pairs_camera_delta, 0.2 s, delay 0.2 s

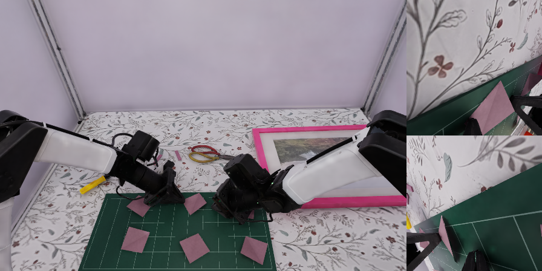R 34 191 736, -55 34 77, 63 77 11, 0. L -61 179 757, 72 53 45, 69 -58 -42, 0. Camera 635, -5 -77 -64

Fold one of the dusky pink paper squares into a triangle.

R: position x=-7 y=-1 z=+1 rotation rx=-0.1 ry=+0.0 rz=+0.0 | L: position x=+2 y=+3 z=+3 rotation rx=+0.1 ry=+0.3 rz=-0.2
